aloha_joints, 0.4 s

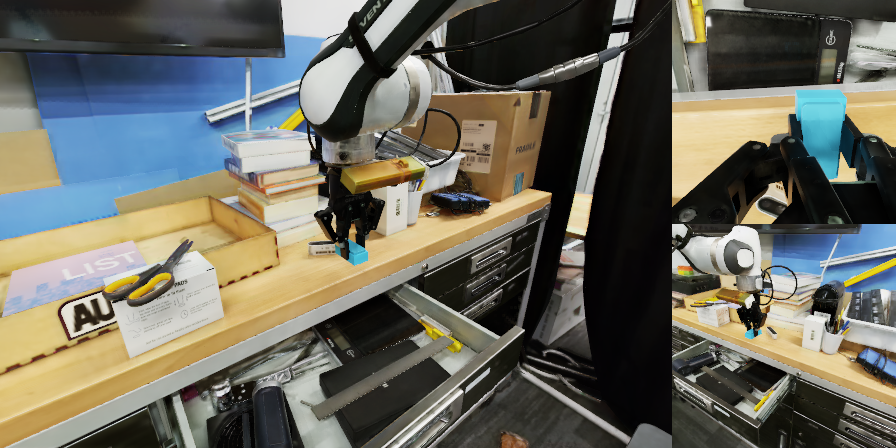R joints -4 15 7 -111 -5 127 7, 607 23 57, -1 -3 -100, 3 100 -3, 32. Camera 164 342 331, 78 -50 -38, -55 -83 -3
[-0.067, 0.260, 0.123, -1.942, -0.087, 2.214, 0.126, 0.36]

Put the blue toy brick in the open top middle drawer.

[-0.135, 0.154, 0.100, -2.109, -0.034, 2.285, -0.041, 0.00]
